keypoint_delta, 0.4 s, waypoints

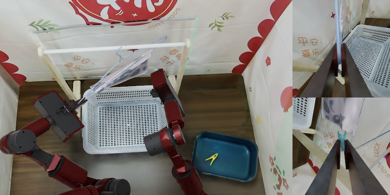R 58 958 454, -11 50 86, -43 -80 41, 7. L -223 995 372, 55 53 64, 64 22 -73, 4. Camera 1251, 0 93 36, 100 0 0

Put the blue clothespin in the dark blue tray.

R558513435506539462511556464 L500500500497499503503501496
